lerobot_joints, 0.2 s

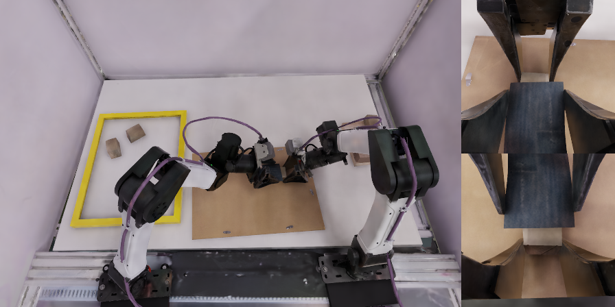R joints 3 111 56 -32 -62 -86, 301 -157 22, -3 88 -47, 100 3 -1, 39. L joints -42 123 62 40 44 14, 300 -117 58, 2 -97 -26, -100 -3 2, 65. Camera -98 30 856, 51 -1 -86, -7 -100 -3
{"right_j1.pos": 2.9, "right_j2.pos": 110.7, "right_j3.pos": 55.7, "right_j4.pos": -32.5, "right_j5.pos": -62.3, "right_j6.pos": -86.3, "right_grip.pos": 45, "left_j1.pos": -42.3, "left_j2.pos": 123.0, "left_j3.pos": 61.6, "left_j4.pos": 39.5, "left_j5.pos": 44.5, "left_j6.pos": 14.2, "left_grip.pos": 75}

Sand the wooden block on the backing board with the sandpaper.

{"right_j1.pos": 2.8, "right_j2.pos": 110.7, "right_j3.pos": 55.5, "right_j4.pos": -32.1, "right_j5.pos": -61.4, "right_j6.pos": -85.6, "right_grip.pos": 0, "left_j1.pos": -43.4, "left_j2.pos": 126.3, "left_j3.pos": 62.1, "left_j4.pos": 44.2, "left_j5.pos": 42.2, "left_j6.pos": 13.5, "left_grip.pos": 28}
